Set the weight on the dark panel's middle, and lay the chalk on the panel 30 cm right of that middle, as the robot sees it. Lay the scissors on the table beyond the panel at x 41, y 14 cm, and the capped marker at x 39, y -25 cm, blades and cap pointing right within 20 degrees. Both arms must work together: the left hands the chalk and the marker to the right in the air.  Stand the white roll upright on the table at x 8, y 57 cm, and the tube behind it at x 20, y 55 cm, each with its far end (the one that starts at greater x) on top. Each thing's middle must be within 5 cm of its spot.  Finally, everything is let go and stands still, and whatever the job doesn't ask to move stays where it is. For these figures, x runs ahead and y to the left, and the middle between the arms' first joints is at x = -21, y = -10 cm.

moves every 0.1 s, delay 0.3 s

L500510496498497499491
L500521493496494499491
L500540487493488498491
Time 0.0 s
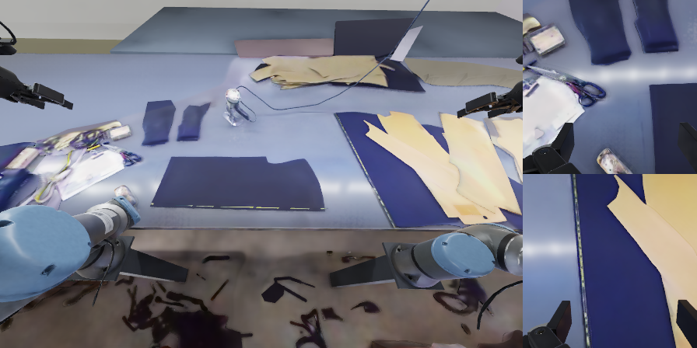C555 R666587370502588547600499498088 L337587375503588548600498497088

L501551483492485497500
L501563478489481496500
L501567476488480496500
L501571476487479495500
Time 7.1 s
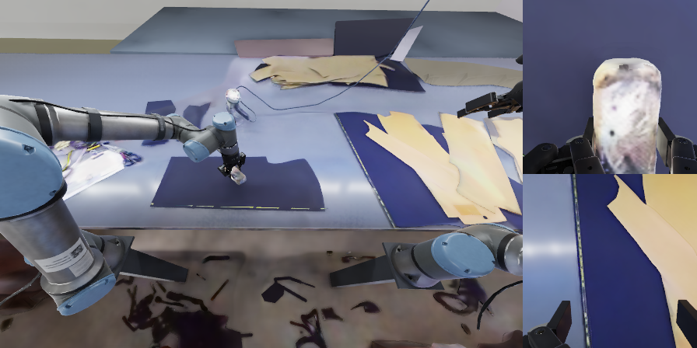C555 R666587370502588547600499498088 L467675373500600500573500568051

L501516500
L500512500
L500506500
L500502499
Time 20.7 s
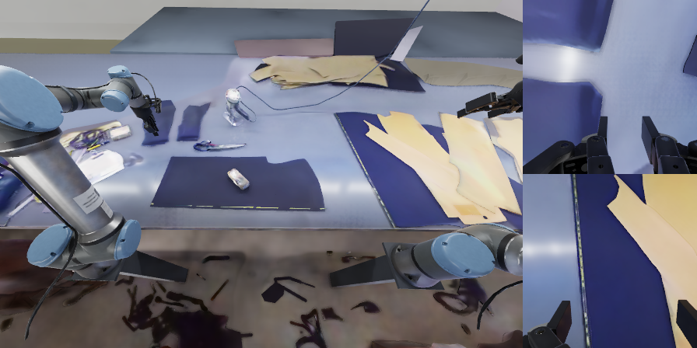C555 R666587370502588547600499498088 L356666432500600500530500405032

L428501504500492500500
L428501503500492500500
L428501503500493500500
L429501503500493500500
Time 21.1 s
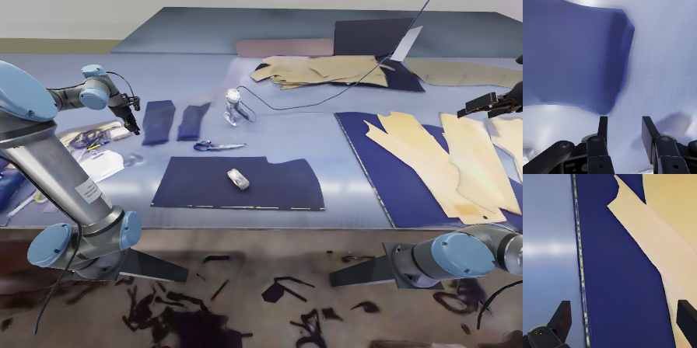C555 R666587370502588547600499498088 L327666434500600499541499409032

L428501503500492500500
L428501503500492500500
L432503503500493500500
L436505503500494500500
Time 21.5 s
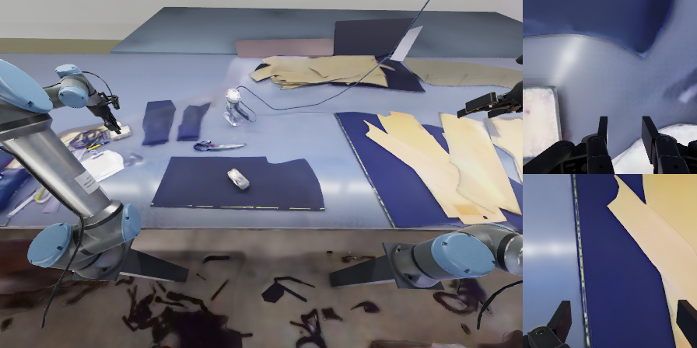C555 R666587370502588547600499498088 L304666435500600499548499412032

L448509502500494500500
L456512502500495500500
L473515501500497500500
L482515501
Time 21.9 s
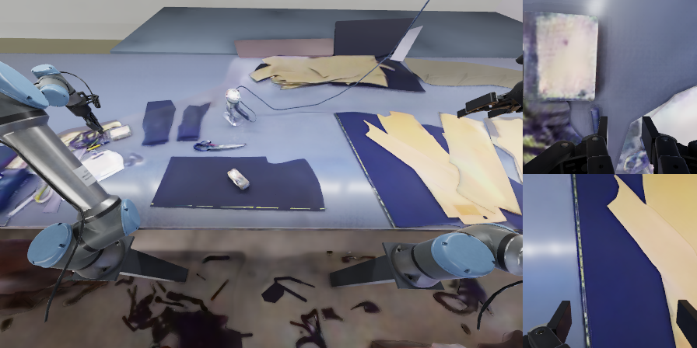C555 R666587370502588547600499498088 L276668436500600499557499418032

L494509500
L497504500
hold
hold
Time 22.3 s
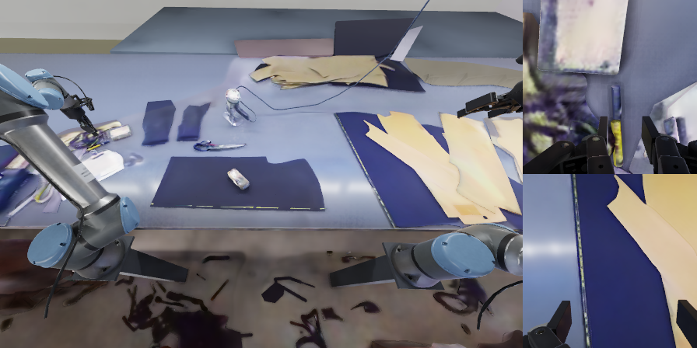C555 R666587370502588547600499498088 L266673437500600499560499420032

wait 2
L500510501500498500500
L500521502500497500500
L500531502500497500500
L500533502500498500500
L501529501
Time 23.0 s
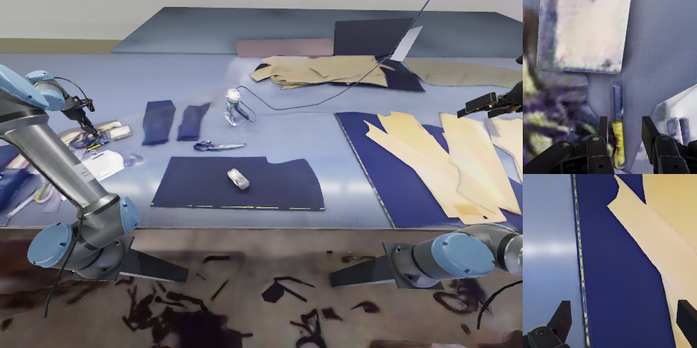C555 R666587370502588547600499498088 L266675437500600499561499421032

L501525501
L501517500
L501512500
L501506500
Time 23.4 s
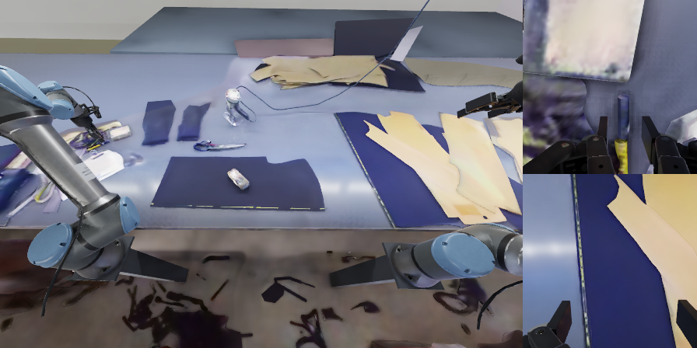C555 R666587370502588547600499498088 L265685437500600500563500422032

L501505500
L501503500500500500469
L501502500500500500469
L501501500500500500469
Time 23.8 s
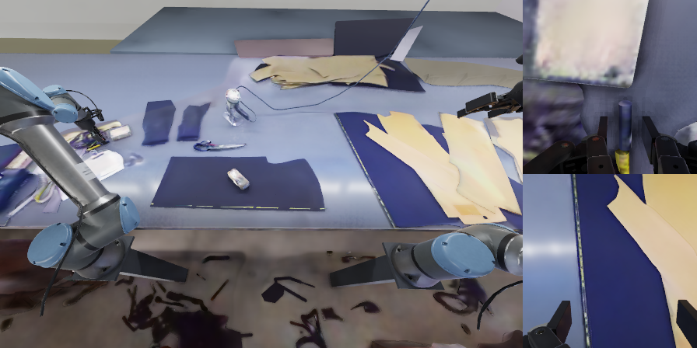C555 R666587370502588547600499498088 L265690438500600500563499422032

L501501500500500500484
L501500500500500500487
L501500499500500500487
L501500499500500500487
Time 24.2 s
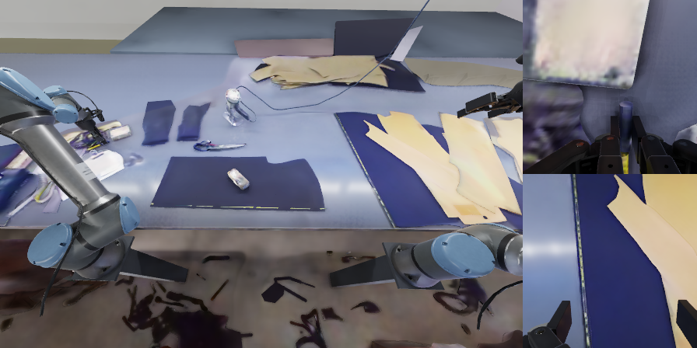C555 R666587370502588547600499498088 L265690438500600500563500422013

R490503501500501501460 L504493495
R479505503500501503460 L507485491
R460510505499503505460 L510466491
R449513506499503507470 L511452495
